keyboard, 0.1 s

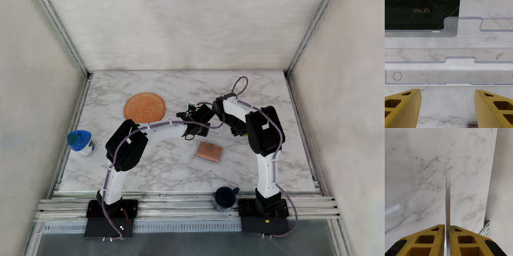R 276 882 493, 73 68 -5, 68 -74 -5, 3. L 38 895 532, 17 84 52, 95 0 -30, 46. Camera 954, 1 86 51, 100 -1 0

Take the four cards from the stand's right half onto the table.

R> x3 L> x1
